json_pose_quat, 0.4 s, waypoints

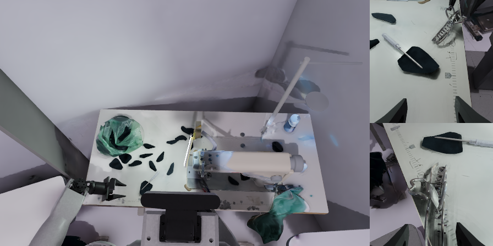R 265 62 28, 31 77 -56, 90 -42 -8, 47. L 321 291 65, 5 -84 -55, -100 -6 1, 49. Camera 26 -19 1409, 44 2 -90, 3 -100 -1
{"right": {"position": [0.265, 0.062, 0.028], "rotation": [0.282, -0.754, -0.458, -0.377], "gripper": 0.047}, "left": {"position": [0.321, 0.291, 0.065], "rotation": [0.329, 0.641, -0.602, 0.345], "gripper": 0.049}}

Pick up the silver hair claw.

{"right": {"position": [0.278, 0.083, 0.014], "rotation": [0.288, -0.751, -0.461, -0.376], "gripper": 0.048}, "left": {"position": [0.321, 0.292, 0.064]}}
